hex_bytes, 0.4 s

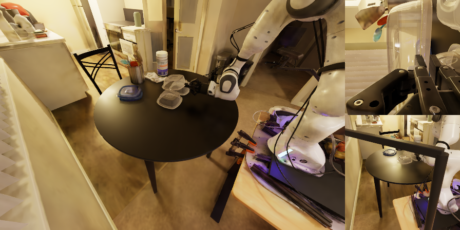R 110 444 786, -90 6 43, 5 100 -3, 11. Camera 555, 1 69 72, 100 -2 0

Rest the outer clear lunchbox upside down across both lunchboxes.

80489D7D0800800800F72
